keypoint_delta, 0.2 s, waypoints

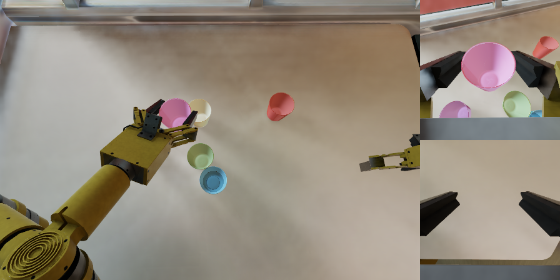R 447 596 85, 1 100 -1, 100 -1 1, 91. L -82 495 212, 27 64 72, 94 0 -34, 72. Camera 703, -1 96 26, 100 1 0

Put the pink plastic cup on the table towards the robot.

R500500500500500500500500500 L500500500491500504509499497
